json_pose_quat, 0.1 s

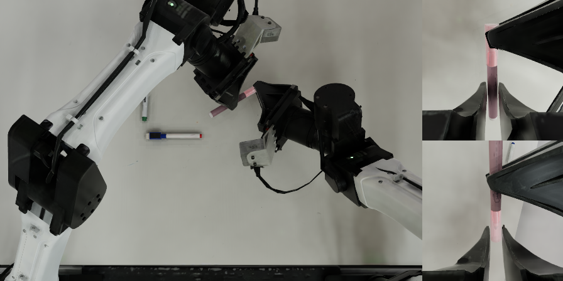R 371 -84 73, 46 77 -45, 42 26 87, 12. L 357 -33 78, -15 -57 -81, -75 -47 47, 10. Camera 151 5 752, 19 0 -98, 0 -100 0
{"right": {"position": [0.371, -0.084, 0.073], "rotation": [0.080, 0.320, 0.790, 0.516], "gripper": 0.012}, "left": {"position": [0.357, -0.033, 0.078], "rotation": [0.305, 0.855, -0.416, 0.059], "gripper": 0.010}}

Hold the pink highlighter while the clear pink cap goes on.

{"right": {"position": [0.369, -0.081, 0.073], "rotation": [0.077, 0.317, 0.792, 0.517], "gripper": 0.000}, "left": {"position": [0.358, -0.034, 0.079], "rotation": [0.307, 0.853, -0.417, 0.065], "gripper": 0.042}}
